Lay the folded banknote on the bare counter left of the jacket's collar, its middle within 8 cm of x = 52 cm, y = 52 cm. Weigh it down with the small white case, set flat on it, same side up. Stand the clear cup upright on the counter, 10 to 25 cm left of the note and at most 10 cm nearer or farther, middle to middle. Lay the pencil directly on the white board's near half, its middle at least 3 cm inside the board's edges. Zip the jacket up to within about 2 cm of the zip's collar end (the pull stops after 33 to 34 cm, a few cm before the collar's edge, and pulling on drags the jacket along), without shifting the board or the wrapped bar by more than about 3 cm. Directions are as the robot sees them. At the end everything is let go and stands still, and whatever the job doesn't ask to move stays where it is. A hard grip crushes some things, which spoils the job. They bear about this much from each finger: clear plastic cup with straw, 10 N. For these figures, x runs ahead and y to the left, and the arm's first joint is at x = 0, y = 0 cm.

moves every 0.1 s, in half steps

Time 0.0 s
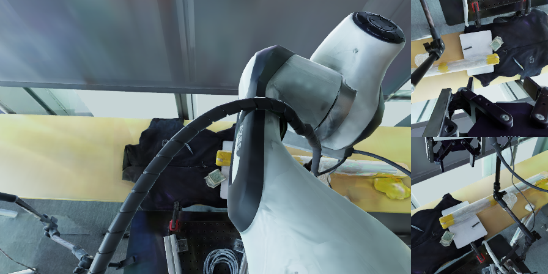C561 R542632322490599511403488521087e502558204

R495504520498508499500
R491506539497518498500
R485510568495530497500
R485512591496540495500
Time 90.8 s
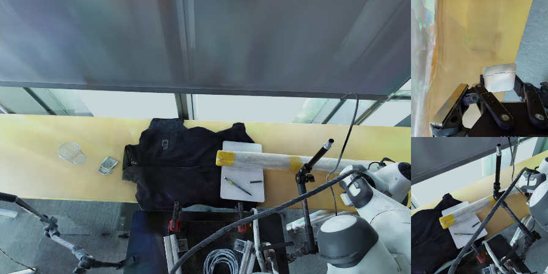C561 R654750310502600502514502401053e572625244

R480486486495500504490
R486484489
R489484491
R494490494
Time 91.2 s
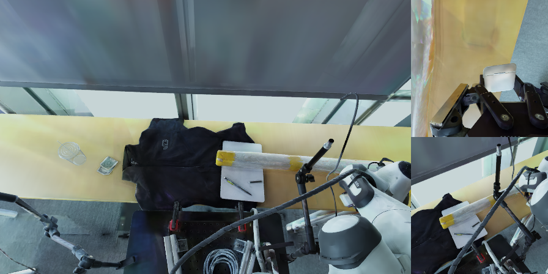C561 R652748309500600500514500401053e572623243

R498496496
hold
R502506501
R503506502
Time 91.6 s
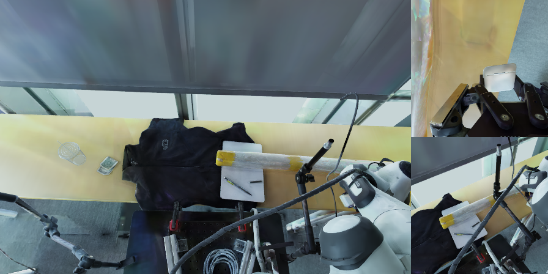C561 R652748308500600499514499401053e572622243

R502504504
R504504505
R504502505
R504502505
R504502505
R504502505
R504478505
R504452505498502499490
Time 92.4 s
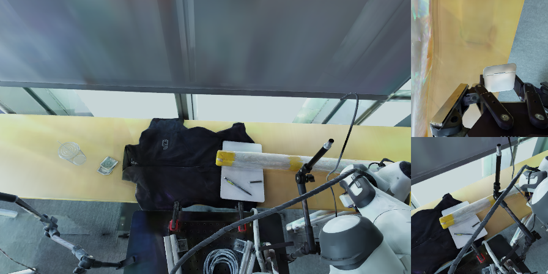C561 R652747308500600500513500401053e572621243

R506406506
R502368504496506500490
R496340502495508501490
R488328500493510503490
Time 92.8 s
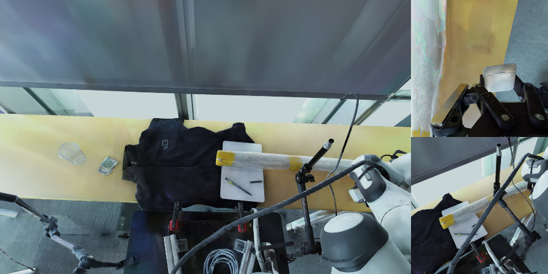C561 R655730310501600500511499401053e569613243

R484328500492510505490
R482334499492510505490
R484340500493510503490
R487344502493510503490
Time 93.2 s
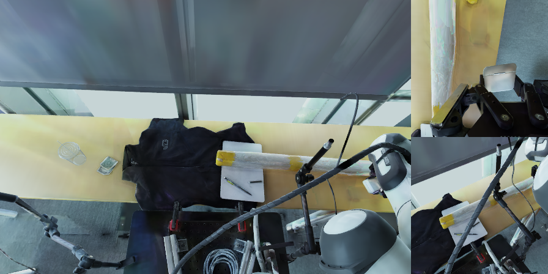C561 R654705312501600497507497400053e565602242

R490344506493510503490
R495344509493510503490
R492344514495510501490
R489346519495510501490
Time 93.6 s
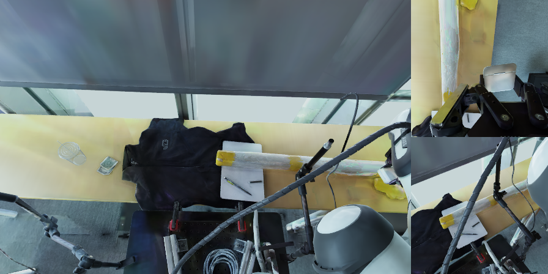C561 R653682313500600494503494400053e560595243

R475350527495512501490
R463354534493514503490
R444368543493514503490
R430380551495514501490
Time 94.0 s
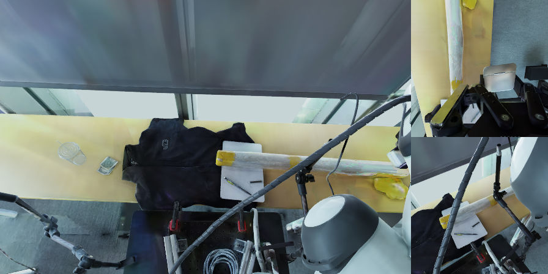C561 R646660319500600492498491400053e556593247

R425408551495514501490
R426432547495512501490
R430448540496512502490
R451468524496510502490
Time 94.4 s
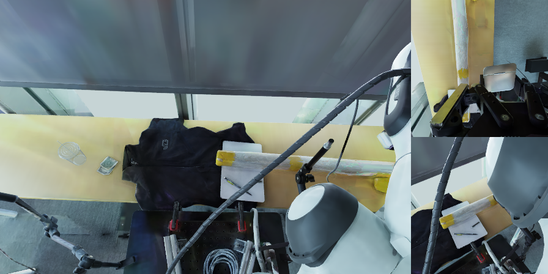C561 R634649328499599490494490401053e551590251

R450476521496510502490
R443480525496510502490
R432480532496510502490
R442482523497508501490
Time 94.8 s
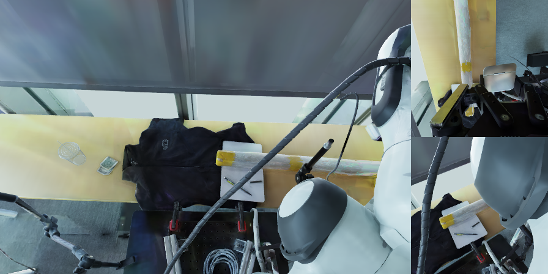C561 R626647334498599489491489401053e548589253

R437486523496508500490e470478508
R431490522495510501490e466474506
R424494522493510500490
R441496514494508499490
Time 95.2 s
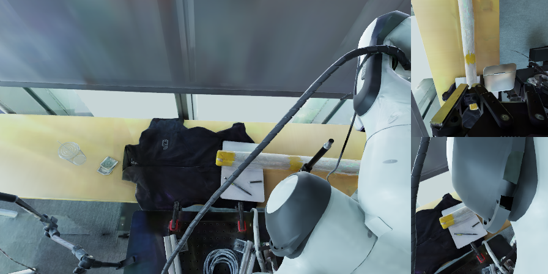C561 R615645341497599488489488401053e544587256

R437498512494508499490
R434500509494508499490
R425502516494510499490
R440502511496508500490
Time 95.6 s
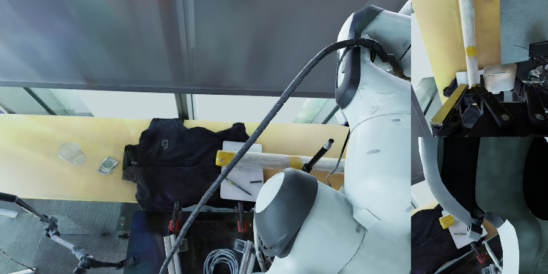C561 R604646346497599487486486402053e540585257

R436504513497508498490
R432508513497508498490
R423510517497508498490
R439508513497508498490
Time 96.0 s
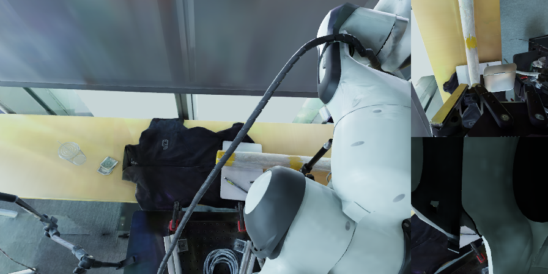C561 R593647350496599485484484403053e536583258

R436508513498508496490
R433510514499508497490
R424514518499508497490
R440512511499506497490
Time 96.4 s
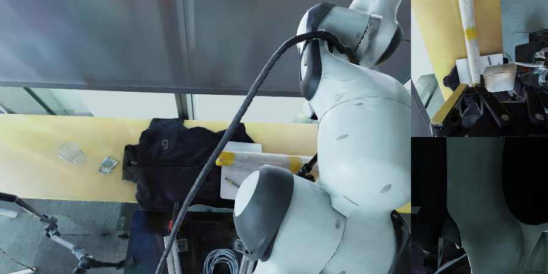C561 R582649354495599484482483403053e533581258

R437514509499506497490
R432516508500508496490
R421518511502508497490
R438514507500506496490
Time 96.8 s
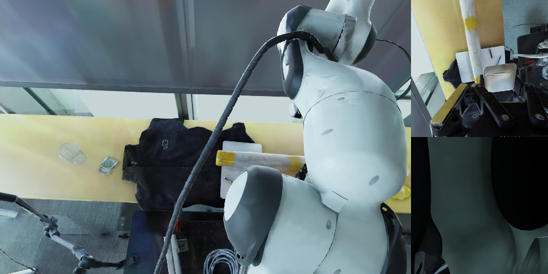C561 R571651357495598483480483404053e530579258

R435514503502506497490
R431518503503508495490
R424522503503510495490
R438518498503508495490
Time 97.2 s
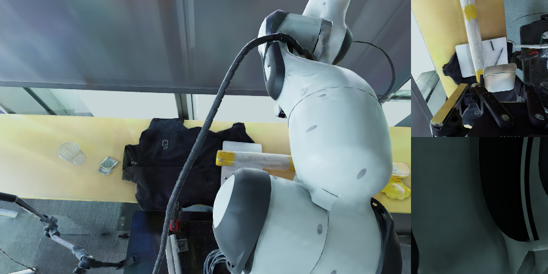C561 R560654359495599484477483404053e526577257

R434518498503506495490
R432520497503506495490
R422524498503508495490
R438520495503506495490
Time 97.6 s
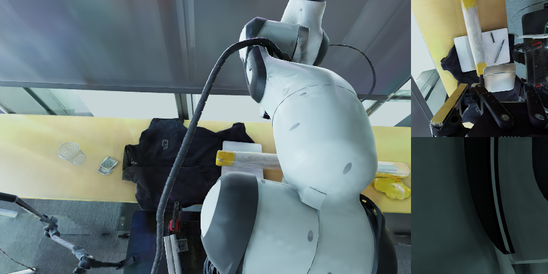C561 R549658361495599485475484405053e523575256

R435522496503506495490
R431524494503508495490
R421528495505508496490
R439522494503506495490
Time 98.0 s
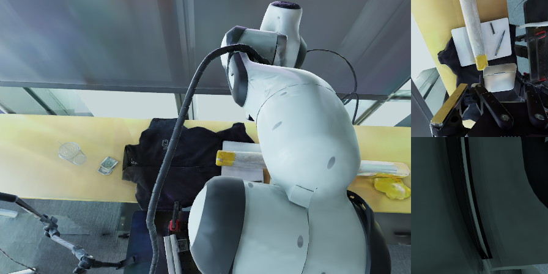C561 R538662361495599486472485405053e519573255

R435522492503506495490
R433524491503506495490
R423530492505508496490
R440524492505506496490
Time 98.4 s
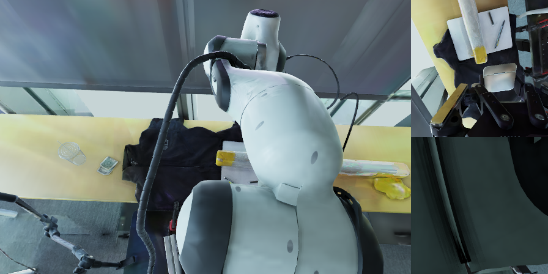C561 R527666361495599487470486406053e517572254

R438524491505506496490
R433524491505506496490
R423528492505506496490
R439522494503504495490
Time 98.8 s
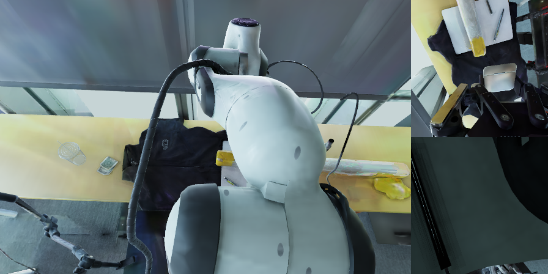C561 R516671361495599488468487406053e514571254

R434522493503506495490
R433524495505506496490e471490494
R424528494506506494490e468492495
R440522495506504494490
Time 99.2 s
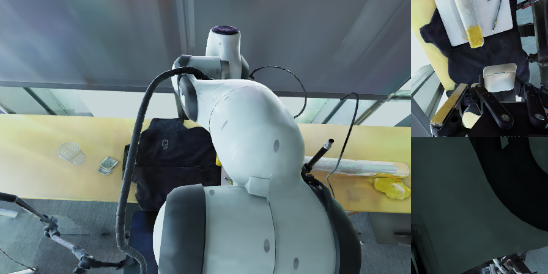C561 R504675361495599489465487407053e511571255

R439522494504506493490
R439522494503506495490
R430526496505506496490
R445522498505504496490
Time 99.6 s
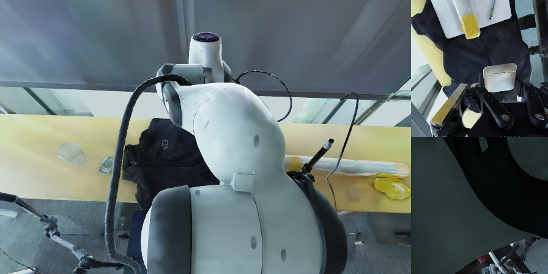C561 R493679360495599489463488408053e508571256

R440526499505504496490
R434530501505506496490
R424536503505506496490
R437530504505504496490
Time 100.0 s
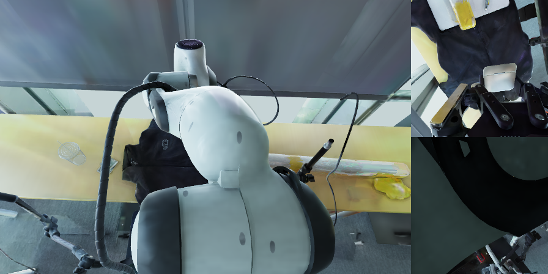C561 R483683360495599490460489409053e505571257

R434534505503502495490
R435536508504502493490
R427540510506504494490
R440534511506502494490
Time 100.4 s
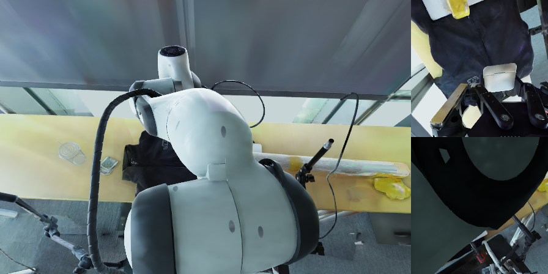C561 R472687359495599491458490410053e503572259

R437534509506502494490
R434536509506502494490
R424538511506504494490
R437532512505502496490
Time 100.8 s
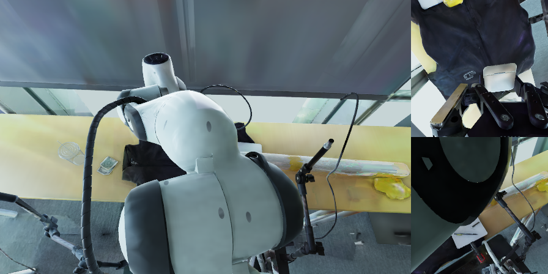C561 R461692359496600492456491411053e500574262

R433534514505502496490
R431534517505504496490
R420536520506504494490
R436530522505502496490
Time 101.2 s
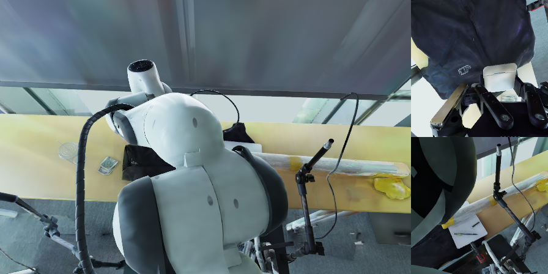C561 R450696357497600493454492412053e497577265

R430532524505502496490
R429534525507504497490
R421538527508504495490
R436532525508502495490
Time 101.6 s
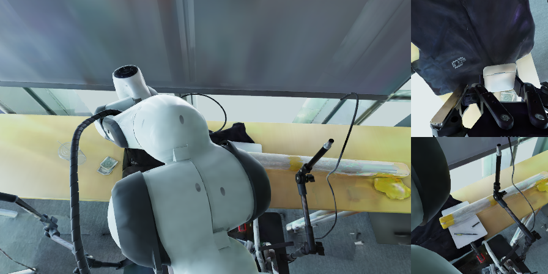C561 R439700357497600493452493413053e493580268

R432534525508502495490
R429534525507504497490
R419538526507504497490
R434532526505502496490e459540529
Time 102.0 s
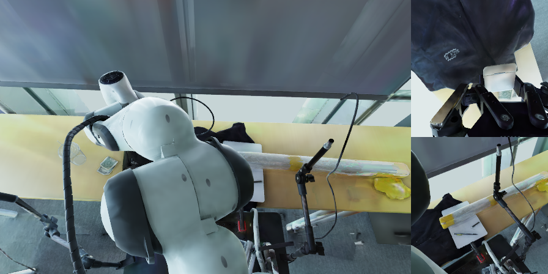C561 R429705357497600494450494414053e489584272

R431534526506502494490e455544529
R425536528508504495490
R415538526507504497490
R433534527507504497490
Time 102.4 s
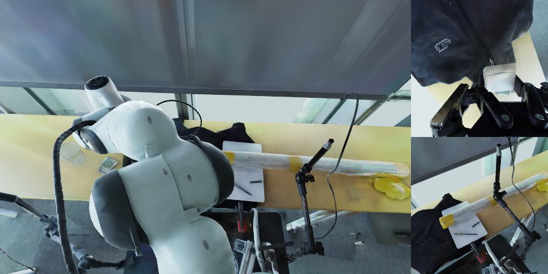C561 R418709357498600495448495415053e482589275

R431538526507504497490
R430540528508504495490
R420544529508504495490
R434538526508504495490
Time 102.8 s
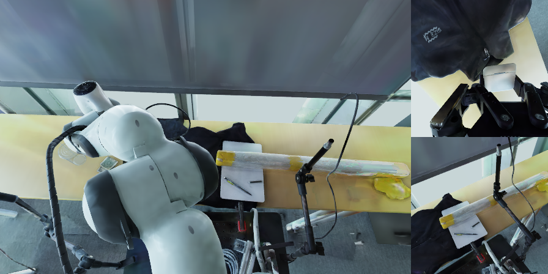C561 R407714357498600496446496416053e477595277

R432544525507504497490
R432550525508504495490
R426556526508506495490
R441548525506504494490
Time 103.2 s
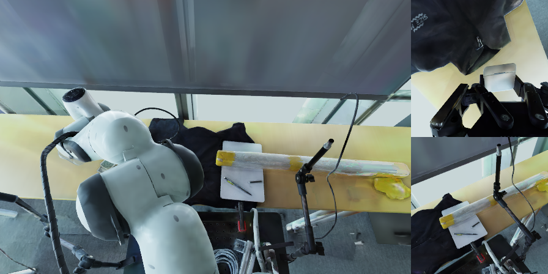C561 R397720357498600498444497417053e470601279

R441556525505502496490
R443564525505502496490
R442572523505502496490
R454562522503500495490
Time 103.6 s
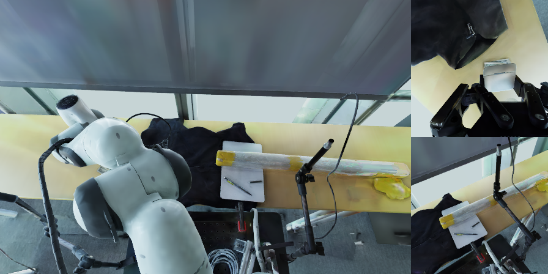C561 R388728357498600498444497417053e464610280

R458570519503500495490
R464576521503500495490
R464586521504502493490
R474572520504502493490
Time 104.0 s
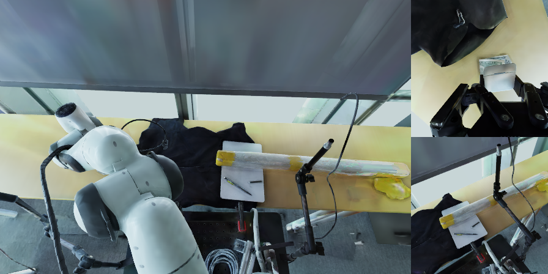C561 R382738356498600498444497417053e459620281

R477572519506502494490
R483566520505500496490
R487560522505500496490
R488554523505500496490
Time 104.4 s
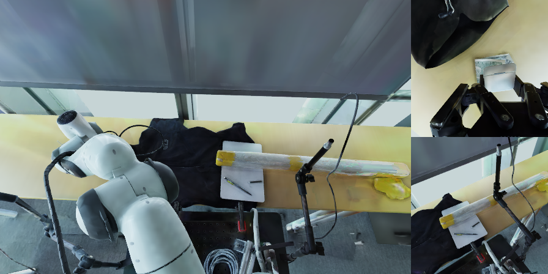C561 R378747356498600498444497417053e456629281

R491548523505500496490
R495542520505500496490
R499534521504500493490
R502530520504500493490
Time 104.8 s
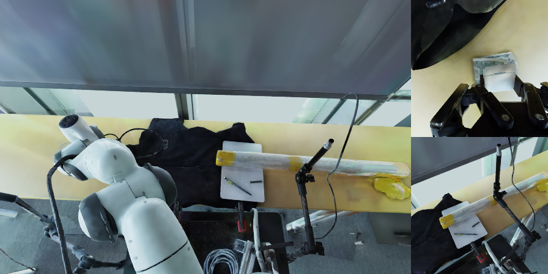C561 R377752356498600498443497418053e454635281

R503524518504500493490
R506524517505500496490
R509524517503498495490
R509524517503498495490
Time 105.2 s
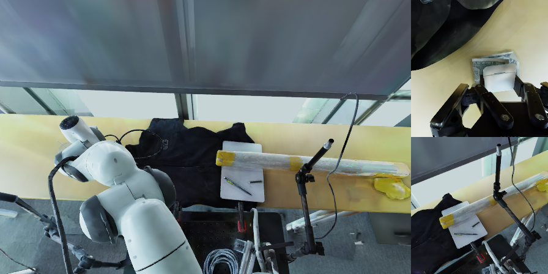C561 R376754357498600498443497418053e454638280

R509520517505498496490
R510516515503498495490
R510510515503498495490
R509508517505498496490
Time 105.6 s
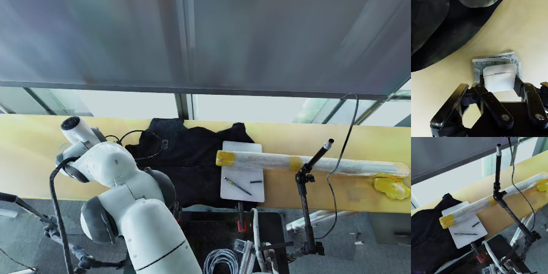C561 R376756357498600498443497418053e453640280

R510508515503498495490
R511508513503498495490
R507508511
R503506507
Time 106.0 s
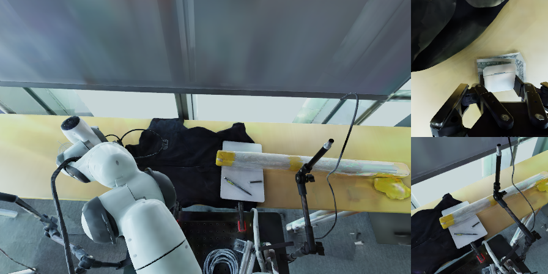C561 R377756358500600499443499418053e453641280

R501504503
hold
hold
R499500497500500500520
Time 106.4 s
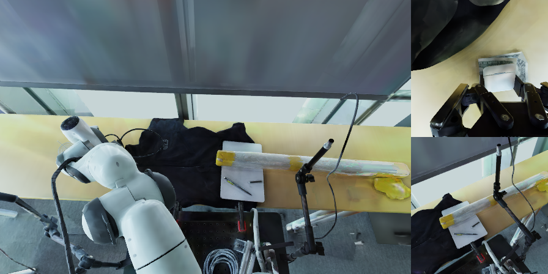C561 R377756359500600500444500417053e453642280

R499500497500500500520
R499476497500500500520
R499452497500500500513
R501410498
